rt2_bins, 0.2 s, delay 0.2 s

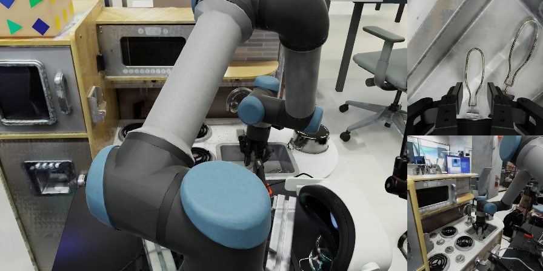R 631 -161 -31, -7 8 -99, -74 -67 0, 30. Camera -354 47 726, 84 -4 -55, -3 -100 1

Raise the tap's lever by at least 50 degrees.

0 133 118 144 141 127 86 165
